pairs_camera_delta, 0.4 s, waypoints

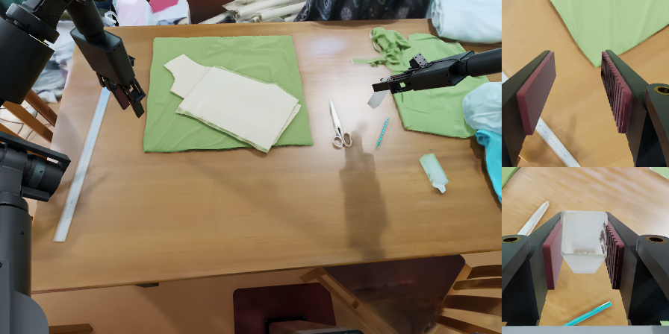R 372 -235 831, -40 -9 91, 79 -53 29, 25. L -303 -152 746, -5 43 90, 87 46 -17, 38. Camera 755, 4 -44 -90

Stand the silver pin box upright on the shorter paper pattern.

R: position x=-137 y=-39 z=+10 rotation rx=-0.8 ry=-5.1 rz=+0.2 grip=-5 | L: position x=+0 y=+0 z=+0 grip=+2
